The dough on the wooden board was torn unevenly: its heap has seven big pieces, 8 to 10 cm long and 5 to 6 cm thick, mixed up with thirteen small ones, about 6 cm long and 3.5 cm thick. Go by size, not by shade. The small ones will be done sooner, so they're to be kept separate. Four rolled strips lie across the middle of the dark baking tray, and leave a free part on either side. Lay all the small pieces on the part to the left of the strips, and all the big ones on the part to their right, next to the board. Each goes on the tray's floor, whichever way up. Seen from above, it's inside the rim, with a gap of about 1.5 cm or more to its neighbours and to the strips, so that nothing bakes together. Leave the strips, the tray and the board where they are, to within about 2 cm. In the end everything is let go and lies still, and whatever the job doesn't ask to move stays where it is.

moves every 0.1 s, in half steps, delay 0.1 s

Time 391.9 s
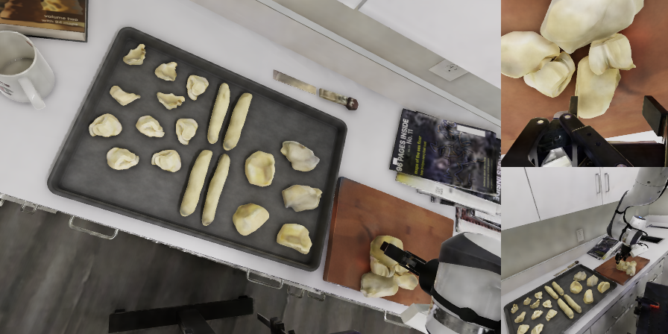C568 R640665248507594533409492542068e586518179

R524556535
R522546532
R521530526
R519520522
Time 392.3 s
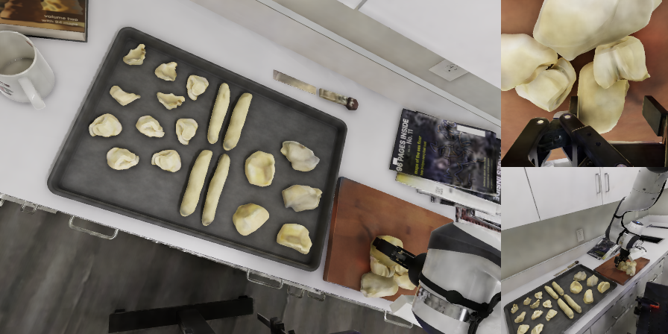C568 R641671250507594533409492542068e591522182

R517514521
R517510518
R515510517
R513512513
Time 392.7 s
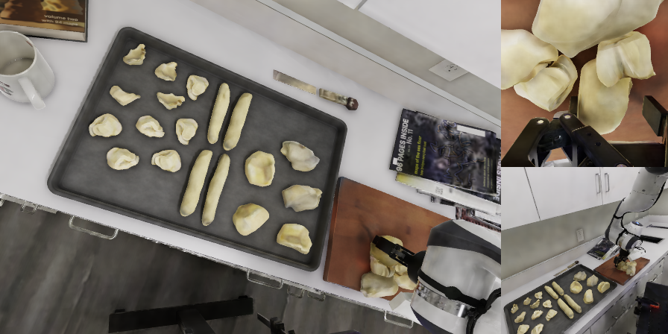C568 R642671251508594534410492542068e593523183

R509510508500500500460
R506508506500500500460
R502502504500500500460
R499500502500500500460
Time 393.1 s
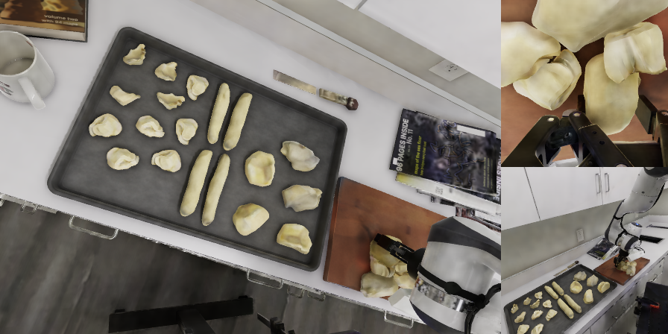C568 R644673252509594534410493543046e595525184

R494500501499498502460
R494500501499498502460
R494500501499498502460
R494500501
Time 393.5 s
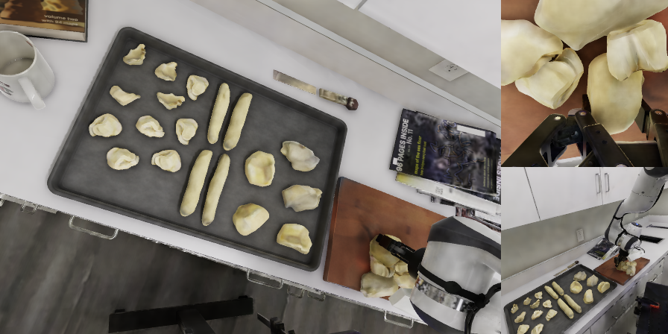C568 R644673252508594534410493543045e595525184

R496500499
R494500498
R494500498
R494490494
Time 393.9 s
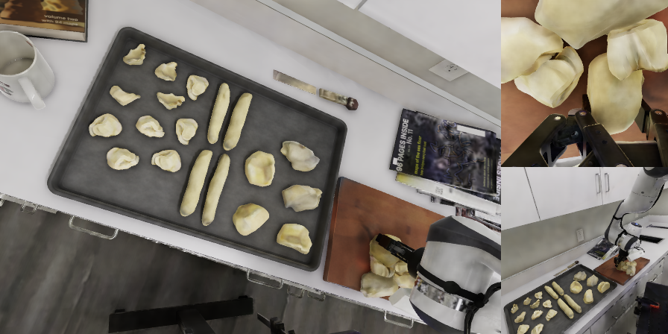C568 R644673253509594534409493541045e595525184

R494482491
R491462484
R491444477
R488418468
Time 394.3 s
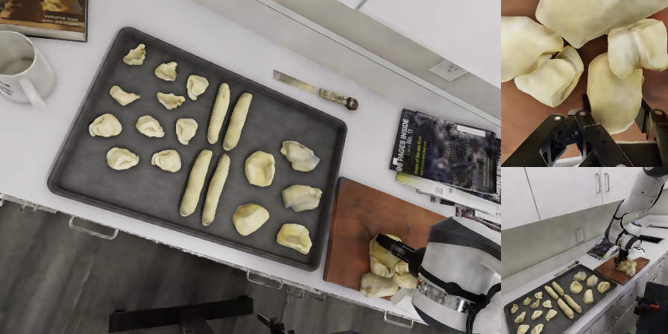C568 R644672252507594534409492541045e592523183

R484396458
R480382451
R476376446
R475404455
